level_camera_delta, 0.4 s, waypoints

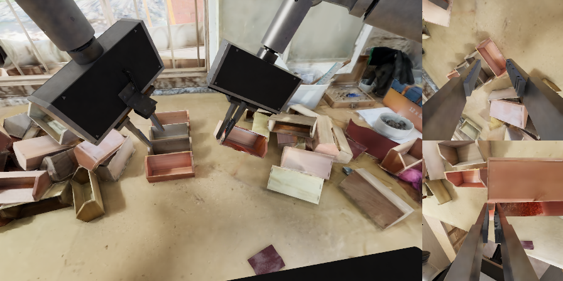R 23 294 337, -42 89 -16, 90 43 6, 6. L -113 252 290, 20 95 25, -48 31 -82, 33. Base. Head -9 43. Camera 446, 0 68 73, 100 1 0

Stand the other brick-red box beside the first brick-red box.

R469460513474539510494 L531469486500467484501 B500500500 E501500
